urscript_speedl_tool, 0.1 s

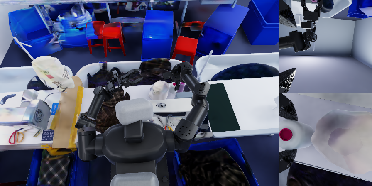R 283 1209 777, -3 100 -1, -26 0 97, 66. L 5 942 723, 91 -18 37, -19 -98 1, 92. Camera 1308, -2 86 51, 100 2 0

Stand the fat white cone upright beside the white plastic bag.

speedl(in_tool([-0.003, -0.001, 0.030, 0.00, 0.00, 0.00]), a=5) # right
rq_move(104) # right
speedl(in_tool([0.000, 0.000, 0.000, 0.00, 0.00, 0.00]), a=5) # left
rq_move(1) # left
